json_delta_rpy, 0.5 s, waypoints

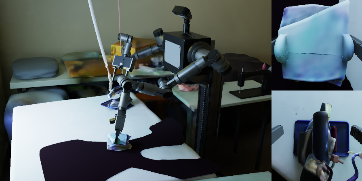R 372 -246 190, 39 26 -88, 56 -83 1, 92. L 550 282 54, 18 -11 -98, -35 -94 4, 86. Camera 949 1673 850, -32 -88 -34, -94 34 0

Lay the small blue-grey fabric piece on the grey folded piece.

{"right": {"position": {"x": -1.6, "y": 0.0, "z": -2.0}, "rotation": {"roll": -0.5, "pitch": 0.8, "yaw": 0.0}}, "left": {"position": {"x": -0.7, "y": 0.7, "z": -4.0}, "rotation": {"roll": -0.1, "pitch": 0.2, "yaw": -0.1}, "grip": 1.00}}
